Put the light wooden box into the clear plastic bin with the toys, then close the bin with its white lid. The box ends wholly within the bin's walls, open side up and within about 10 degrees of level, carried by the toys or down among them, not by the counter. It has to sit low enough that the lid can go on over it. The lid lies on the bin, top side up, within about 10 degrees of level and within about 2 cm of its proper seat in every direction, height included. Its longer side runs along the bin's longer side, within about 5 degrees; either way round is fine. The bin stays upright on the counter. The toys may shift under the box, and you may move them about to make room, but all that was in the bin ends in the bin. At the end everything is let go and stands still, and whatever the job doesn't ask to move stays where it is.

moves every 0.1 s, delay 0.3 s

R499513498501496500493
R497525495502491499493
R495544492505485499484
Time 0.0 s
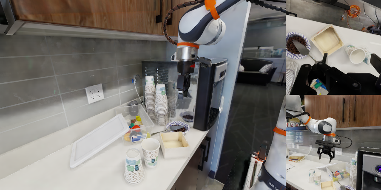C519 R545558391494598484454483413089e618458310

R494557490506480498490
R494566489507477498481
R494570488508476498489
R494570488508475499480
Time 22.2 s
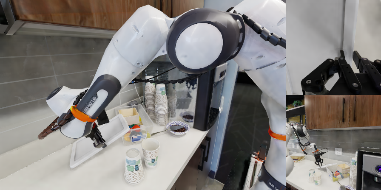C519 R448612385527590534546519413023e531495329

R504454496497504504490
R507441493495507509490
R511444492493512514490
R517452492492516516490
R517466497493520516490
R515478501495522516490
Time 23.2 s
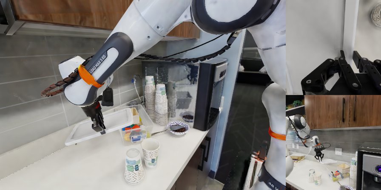C519 R451591384515597520521517404023e543480330

R499494522501526509490
R499494525501527508490
R498495527502527508490
R497495529502527507490
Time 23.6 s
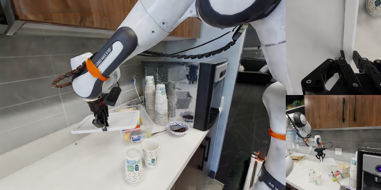C519 R453590388511598515493516401023e546477332

R496496532503527506490
R495497534503527505490
R494499538503528504490
R493501540503528504490
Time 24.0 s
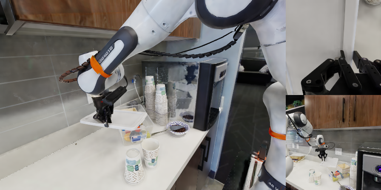C519 R454588394508599513465515407023e547477333

R494503543503528502490
R495504544503528501490
R497505545502527499490
R498505546502527499490
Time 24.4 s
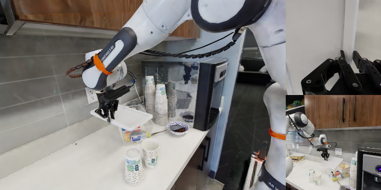C519 R456587404507599512440514421023e546479335

R499505548501527499490
R500505549501528498490
R501508548501526498490
R501512547501524498490
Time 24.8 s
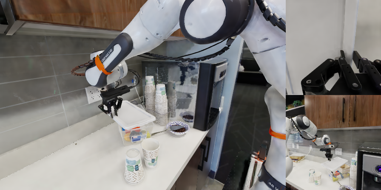C519 R457588415509599511420513441023e543483339

R499519538501518498490
R497525529501512498490
R495520519501507498490
R493513511501503498490
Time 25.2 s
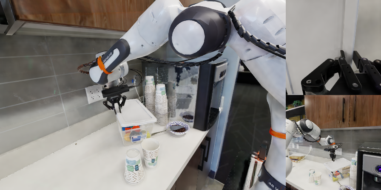C519 R460590428511599508408513464023e539490345

R492506507
R492501505
R494500505
R495500504
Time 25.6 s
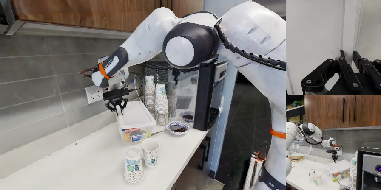C519 R461595432513599507405514471023e537495348

R496501505
R497502505
R498501504
R500501502
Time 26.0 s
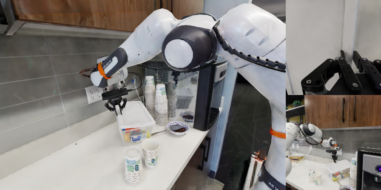C519 R460595433513599507405515472023e537496349

hold
hold
R501498499
R501498499
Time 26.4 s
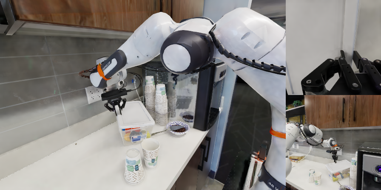C519 R459596434514599508405515472023e536498350

R501498499
R501499499
R501499499
R501499499
R501499499
R501499499
R501499499
R501499499
R501499499
R501499499
R501499499
R500503499
R499507500
R498509500
R497511501
R497511501
R496511502
R493510504
R490509505
R489508506
R489508506
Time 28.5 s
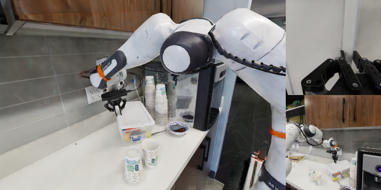C519 R459596434514599508405516472023e536498350

R490509506
R491511506
R492514505499500499490
R492516504499500498490
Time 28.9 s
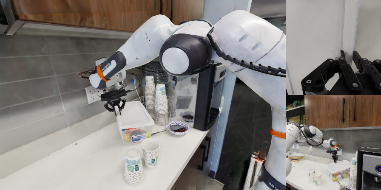C519 R458597434514599508405516472022e535500350

R492519504499500496490
R492520505499500496490
R492521505499500496490
R492522506499500497490
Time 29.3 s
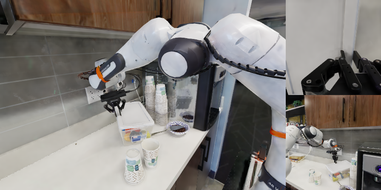C519 R458598434516598507406518472022e534502351

R492518507
R493514506
R493510506
R493507505
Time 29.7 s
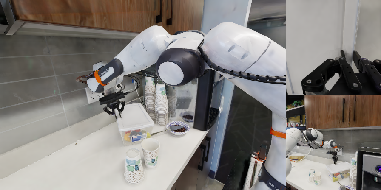C519 R458602434520598506406521472022e533507353

R493507505
R493507505
R494507505
R496506504
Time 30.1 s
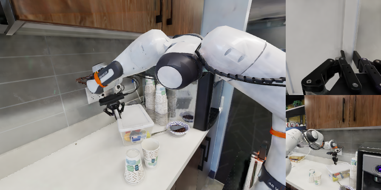C519 R458603434521598505407522472022e532509354

R497505503
R498504502
R498502502
R498502502
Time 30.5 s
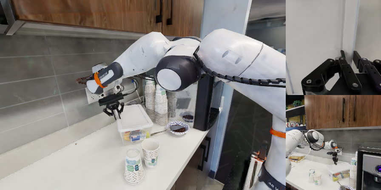C519 R457604435521598505406521472022e532511355

R498502502
R498502502501499500518
R498502502501499500518
R498502502501499500518
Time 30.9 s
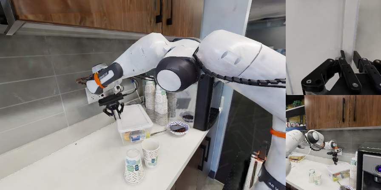C519 R457604435521598505406522472022e532512355

R499502501501499500510
R500488500
R501473500
R504459488
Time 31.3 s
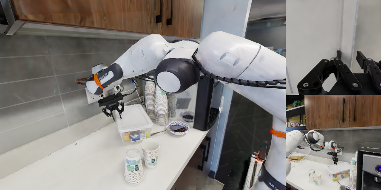C519 R456605436521598505406522472039e532513356

R510448476
R516448461
R522454449498501498500
R526466448497501498500
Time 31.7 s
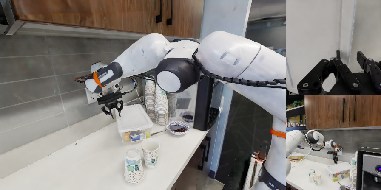C519 R454600437520598508407521471040e532511355

R527476453497502498500
R526487467498502498500
R523493479
R520497487
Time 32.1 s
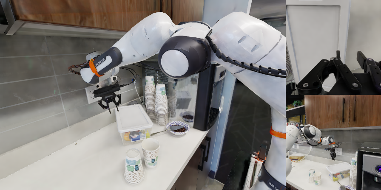C519 R454588427520598508407521470040e534500349

R517498491
R514497492
R513496492
R512497491
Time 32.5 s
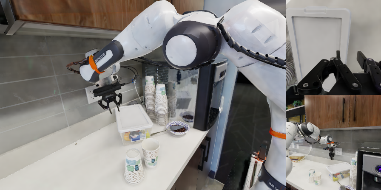C519 R457586423521598507407522471040e536494345

R513501491
R513506494
R511510497
R507510500
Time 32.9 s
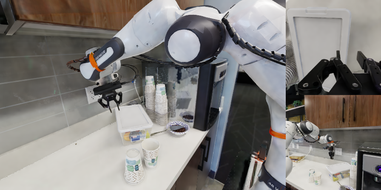C519 R457583422520598508407521471040e537492344

R503507502
R499502502
R497499502
R496499502
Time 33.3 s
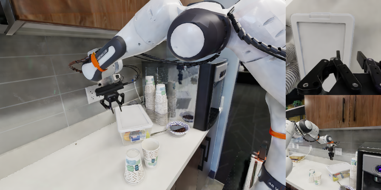C519 R461585420521598506407522472040e538490343

R496499502
R496499502
R497499502
R498500502
R499501501
R499502501
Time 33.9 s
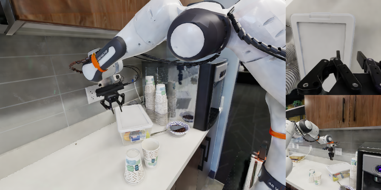C519 R461585420521598506407522472040e538490343

R500502501
R500502501
hold
hold
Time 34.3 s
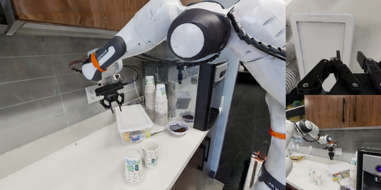C519 R460585421521598506407522472040e538490343

hold
hold
hold
hold
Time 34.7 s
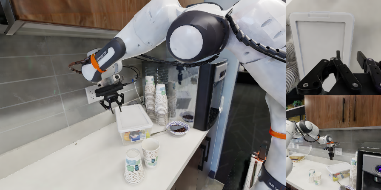C519 R460585421521598507407522472040e538491343

hold
hold
hold
hold
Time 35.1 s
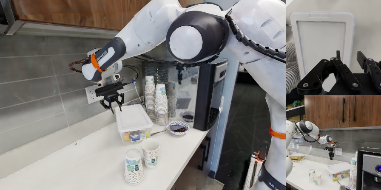C519 R460585421521597506407522472040e538491343

hold
hold
hold
hold
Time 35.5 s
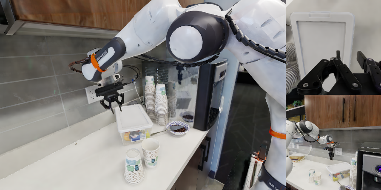C519 R460585421521597506407522472040e538491343

hold
hold
hold
hold
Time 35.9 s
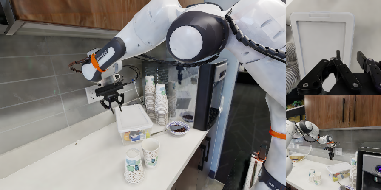C519 R460585421521597506407522472040e538491343

hold
hold
hold
hold
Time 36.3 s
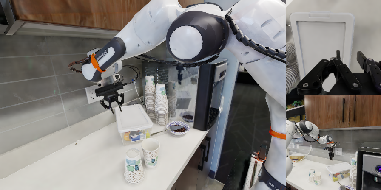C519 R460585421521597506407522472040e538491343

done
